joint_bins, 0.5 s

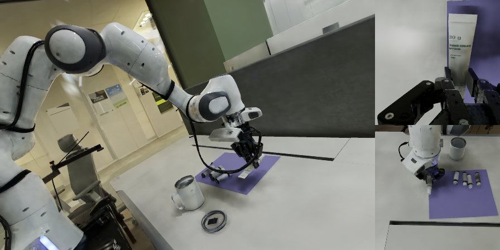R joints -24 53 8 -95 -11 146 -10, 643 -193 68, 1 -1 -100, 1 100 -1, 25. Camera 169 -671 429, 49 85 -19, 76 -53 -39

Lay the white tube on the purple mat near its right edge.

138 140 127 138 126 129 136 0
